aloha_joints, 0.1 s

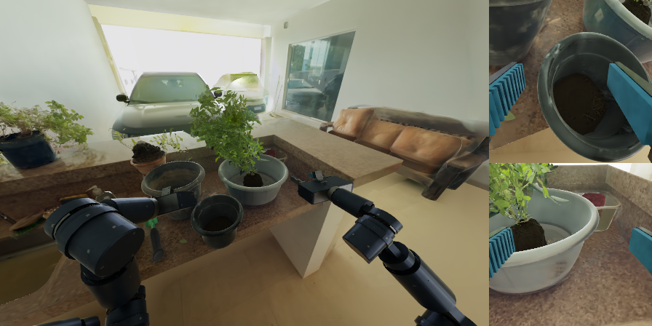R joints 133 -82 48 105 -3 -66 -145, 669 -243 239, 93 28 -25, 29 -96 0, 80. L joints -117 -119 146 -132 36 127 -40, 534 200 229, 75 -18 -64, 4 -95 31, 56. Torso joints 556. Base. Camera 144 0 618, 86 0 -51, -1 -100 0
[-2.037, -2.069, 2.544, -2.307, 0.631, 2.220, -0.693, 0.60, 2.328, -1.434, 0.833, 1.838, -0.052, -1.153, -2.524, 0.87, 0.556, 0.000, 0.000, 0.000]

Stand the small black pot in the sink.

[-2.015, -2.051, 2.537, -2.307, 0.623, 2.186, -0.693, 0.60, 2.328, -1.434, 0.833, 1.838, -0.052, -1.153, -2.524, 0.87, 0.556, 0.000, 0.000, 0.000]
